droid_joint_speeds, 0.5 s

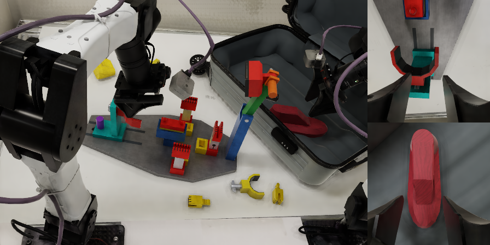R joints -10 100 77 -68 -40 -92, 320 -278 112, 9 64 -77, 99 -14 0, 54. L joints -22 88 78 -74 15 79, 255 191 157, 0 -27 -96, -98 20 -5, 42. Camera -252 190 710, 63 -15 -76, -8 -99 13

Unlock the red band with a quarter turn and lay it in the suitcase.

[0.00, 0.00, 0.00, 0.00, 0.00, 0.00, 0.36, 0.00, 0.00, 0.00, 0.00, 0.00, 0.00, 0.52]
